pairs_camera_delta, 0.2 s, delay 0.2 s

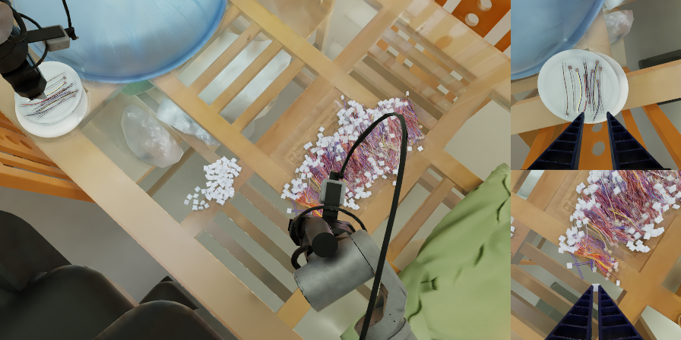R 126 107 917, 1 -18 98, 99 16 2, 9. L -446 -167 941, 0 23 97, 55 81 -19, 32. Camera 996, 0 -23 -97

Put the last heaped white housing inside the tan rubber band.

R: position x=+46 y=+39 z=-5 rotation rx=-3.0 ry=+3.1 rz=+15.5 grip=-9 | L: position x=+0 y=-2 z=-7 rotation rx=+0.1 ry=+0.1 rz=+0.1 grip=+1
